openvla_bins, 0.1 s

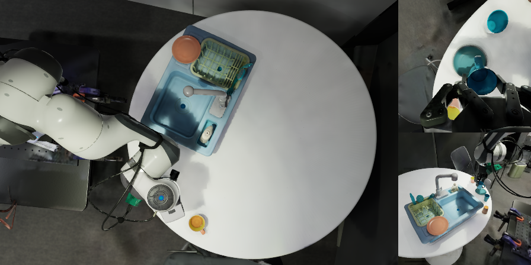R -103 192 1422, -1 6 100, 41 -91 6, 59. Camera 1516, 0 -7 -100

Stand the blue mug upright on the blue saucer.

124 130 133 128 128 128 58
